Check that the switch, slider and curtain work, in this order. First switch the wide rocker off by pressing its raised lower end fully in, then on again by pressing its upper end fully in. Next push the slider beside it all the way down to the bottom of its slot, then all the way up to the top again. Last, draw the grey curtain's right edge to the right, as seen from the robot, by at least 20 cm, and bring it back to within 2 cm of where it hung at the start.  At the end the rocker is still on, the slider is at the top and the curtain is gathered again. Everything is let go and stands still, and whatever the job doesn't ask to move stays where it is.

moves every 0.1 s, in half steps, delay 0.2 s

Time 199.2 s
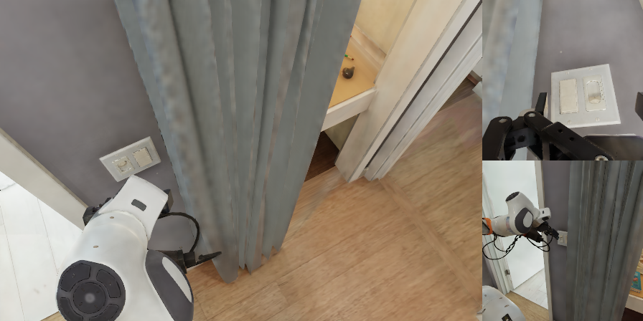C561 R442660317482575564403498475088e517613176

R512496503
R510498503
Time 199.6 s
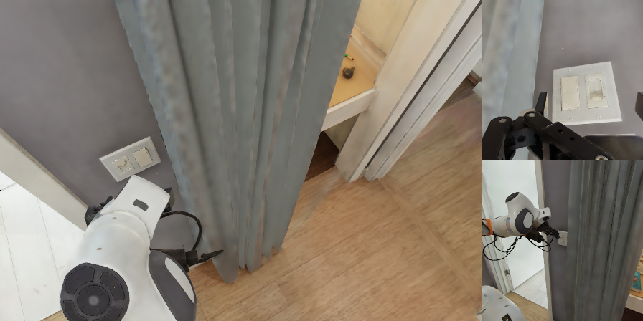C561 R443659318482573566403500474088e517613175

hold
hold
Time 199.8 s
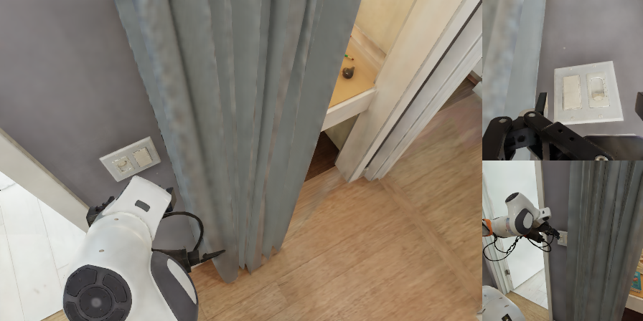C561 R444659318482573566403500474088e517613175

hold
hold
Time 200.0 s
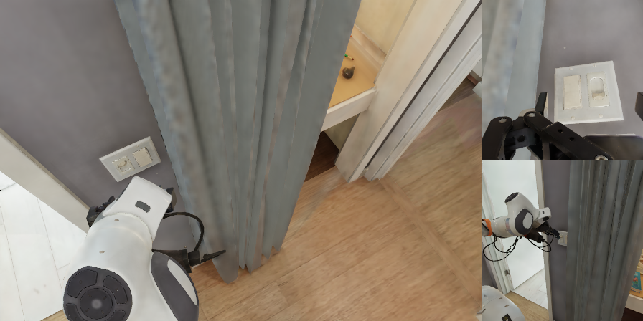C561 R444659317482573566403500474088e517614175

R497520518498500500460
R496540536498500500460
R495560556498500500460
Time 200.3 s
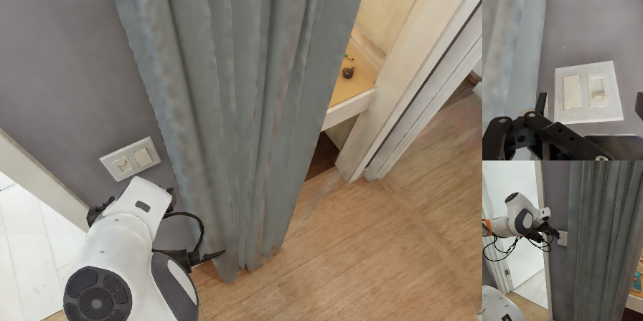C561 R444659318482573566403500474086e517613175

R492574568498500500460
R488578573498498500460
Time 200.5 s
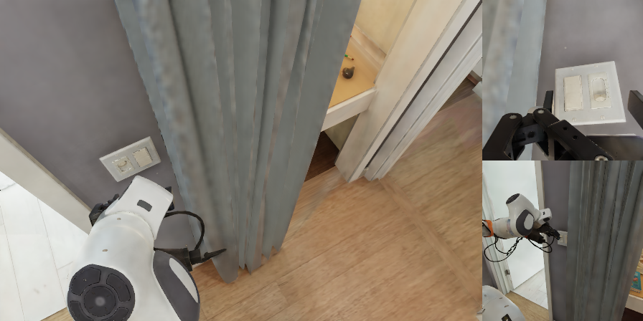C561 R444661319482572567403500474072e516612176

R486580573498498500460
R482572573496498500460
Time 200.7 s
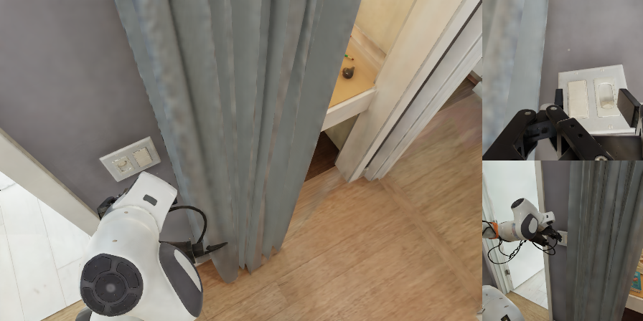C561 R445667325482572567403500474049e513609181

R479562567496500500461
R477546557498500500470
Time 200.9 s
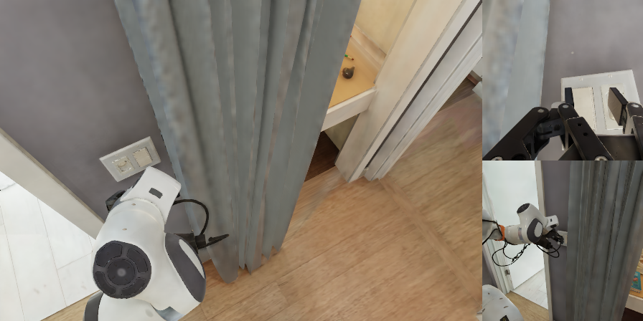C561 R445672329482572567403500474036e511607186

R471528553498500500478
R469514548498500500487
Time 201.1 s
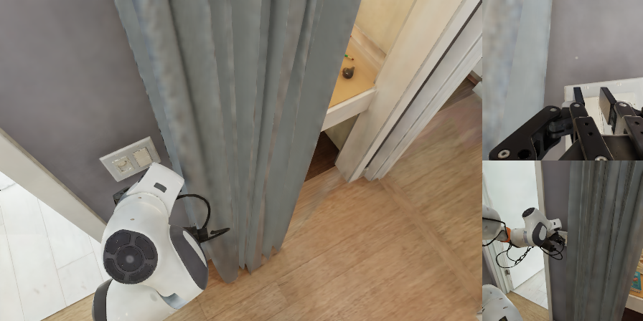C561 R445678334482573566404500473014e507604192

R470506542
R470500538
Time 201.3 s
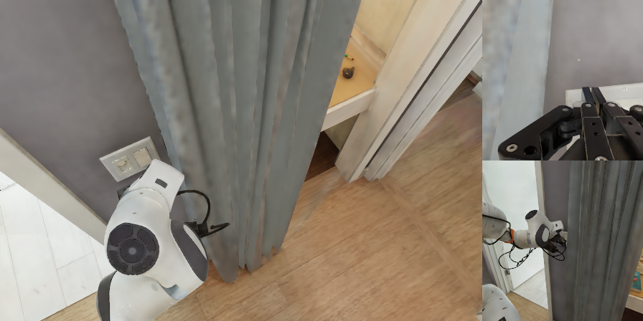C561 R444680337482573566404501473000e505603196

R470498535
R472498529
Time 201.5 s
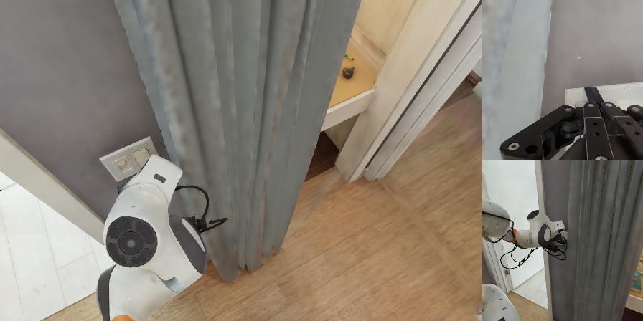C561 R443680339482573566404501472000e504603199

R475498525
R475500523
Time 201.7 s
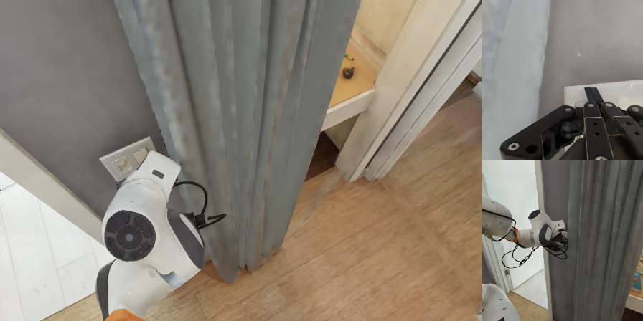C561 R442680340482573566404502472000e503602200

R477500521
R477500521
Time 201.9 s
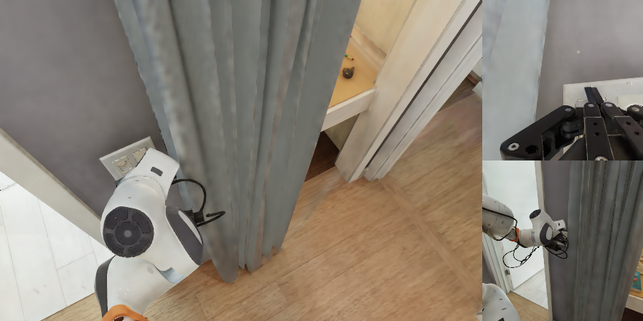C561 R441680341482573566404502472000e503602202

R477498519
R477498519
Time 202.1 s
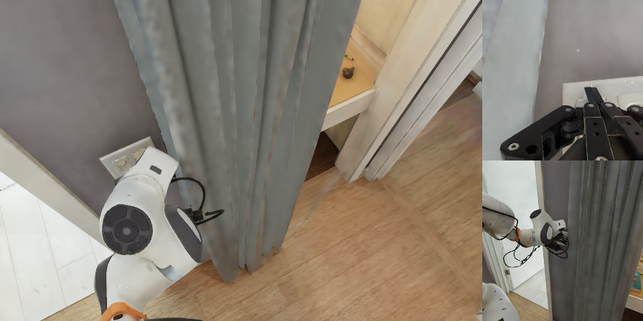C561 R441680342482573566404502472000e503602203

R479498517
R481500513
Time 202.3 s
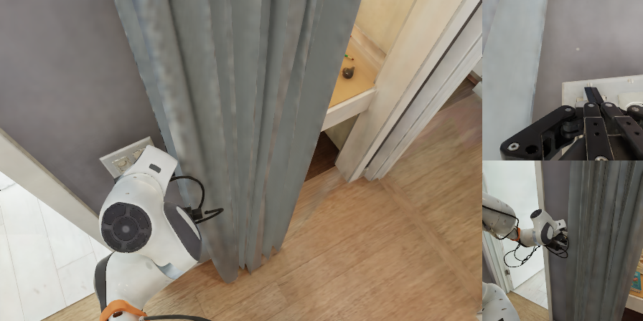C561 R441680343482573566404502472000e502602203

R483500511
R483500511
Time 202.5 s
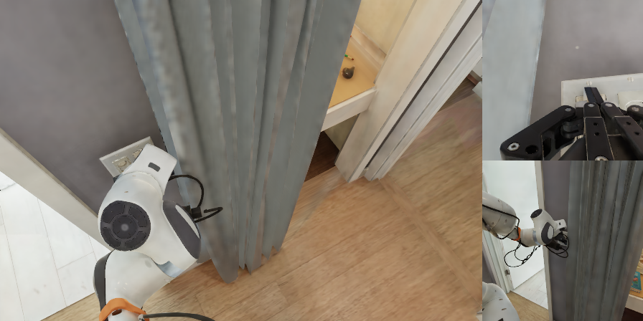C561 R440680343482573566404502472000e502602204

R483500511
R483500511
R484498509
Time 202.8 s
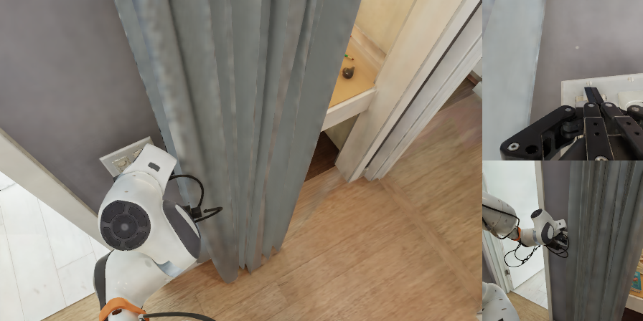C561 R440680343482573566404501472000e502602204

R488498507
R490496507
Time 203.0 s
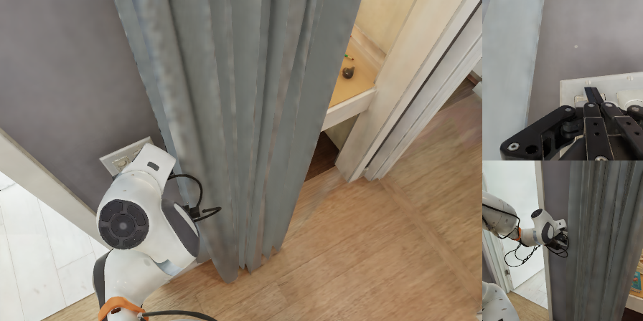C561 R440680344482573566404501473000e502602204

R490496507
R490496507
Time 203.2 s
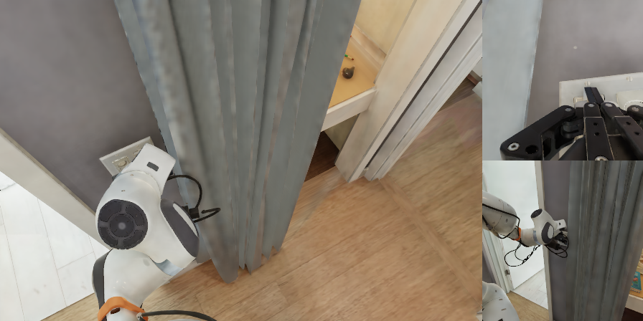C561 R440680344482573566404500474000e501602204

R490496507
R490496507
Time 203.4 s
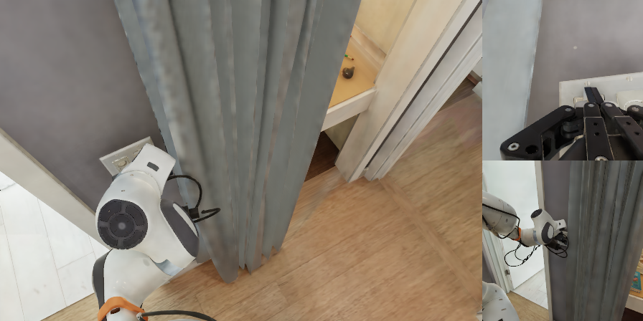C561 R439680344482573566403500474000e502602204

R490496507
R490496507
R490496507
R490496507
R498496494
R507496478
R511482473
R514468467
R514450469
R514442471
R509446482
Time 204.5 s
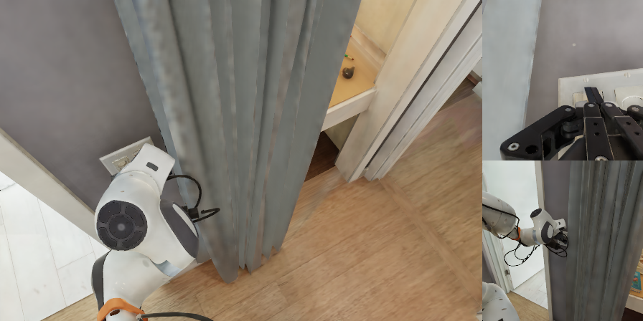C561 R439677343482572567403500474000e502602203

R502454492
R500474496
